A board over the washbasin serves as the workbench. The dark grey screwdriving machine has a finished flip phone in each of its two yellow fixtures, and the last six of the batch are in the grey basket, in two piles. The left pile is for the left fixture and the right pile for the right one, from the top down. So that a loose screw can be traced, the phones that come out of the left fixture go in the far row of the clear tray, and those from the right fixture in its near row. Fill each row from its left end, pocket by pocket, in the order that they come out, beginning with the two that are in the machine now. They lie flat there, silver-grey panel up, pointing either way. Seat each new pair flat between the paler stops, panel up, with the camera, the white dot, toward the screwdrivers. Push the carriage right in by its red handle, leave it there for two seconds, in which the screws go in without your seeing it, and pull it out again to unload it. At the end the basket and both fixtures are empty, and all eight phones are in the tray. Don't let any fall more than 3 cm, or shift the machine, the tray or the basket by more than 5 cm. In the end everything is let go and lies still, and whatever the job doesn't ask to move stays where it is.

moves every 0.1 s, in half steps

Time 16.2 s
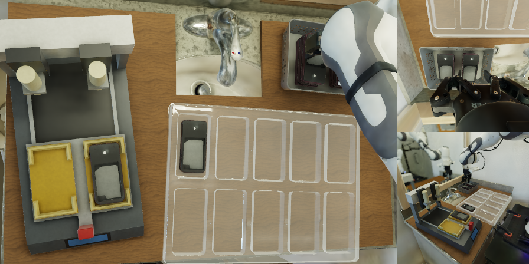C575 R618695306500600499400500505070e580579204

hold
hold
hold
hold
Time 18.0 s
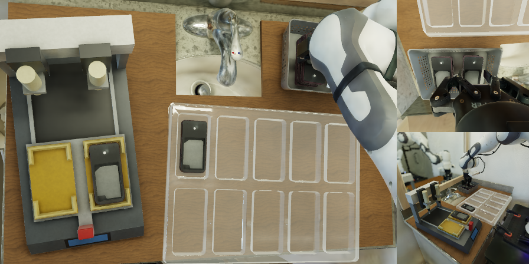C575 R618704305499600498400499508070e581584207

R503504513505504497500
R504504511504504499500
R502504511502504498500
R502504509
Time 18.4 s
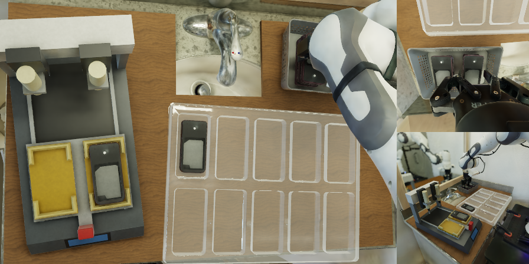C575 R618705306499600499400499508070e581585207

R501504506
R501502504
hold
hold
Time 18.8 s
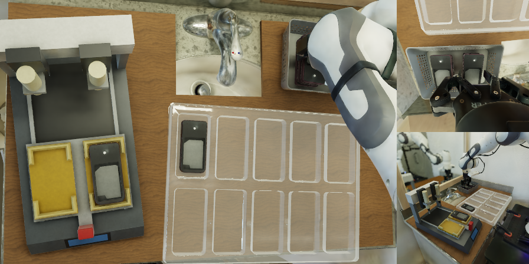C575 R618705307500600499400500510070e581585207

hold
hold
hold
R500500498500500500460
R500500498500500500460
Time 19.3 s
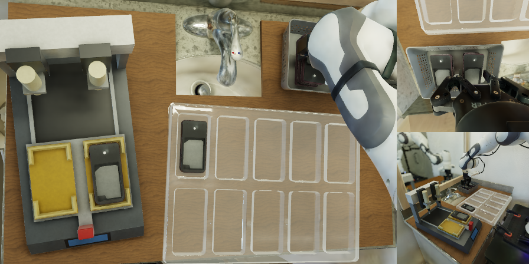C575 R618705307500600500400500510067e581585207

R500500498500500500460
R500500498500500500460
R500472498500500500460
R500444498500500500460
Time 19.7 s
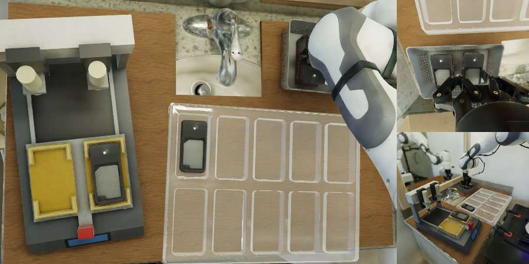C575 R618704308500600500400500510055e581585207

R497414493500484500460
R493392486498468500490
R480386471498452500490
R467390456496444501490
